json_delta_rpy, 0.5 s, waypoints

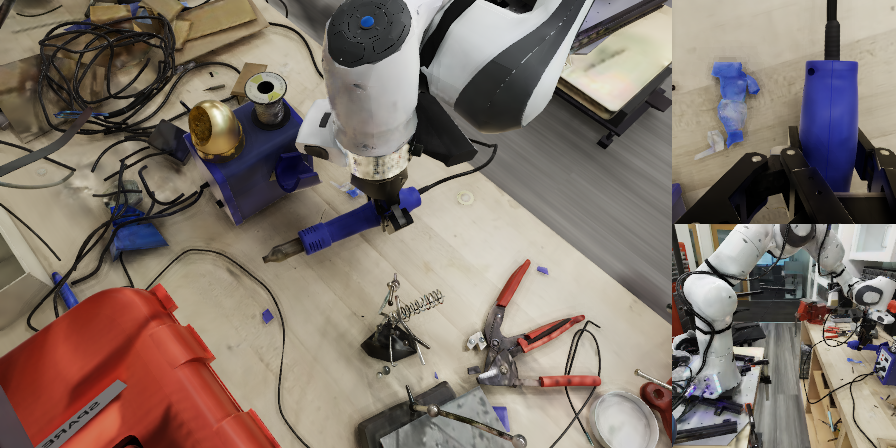R 636 213 52, -11 4 -99, 29 96 1, 39. Camera 901 413 653, -30 -34 -89, -74 67 -1

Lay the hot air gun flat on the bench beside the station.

{"arm": {"position": {"x": -0.8, "y": 4.1, "z": -6.9}, "rotation": {"roll": 0.0, "pitch": 3.3, "yaw": -3.1}, "grip": 0.00}}
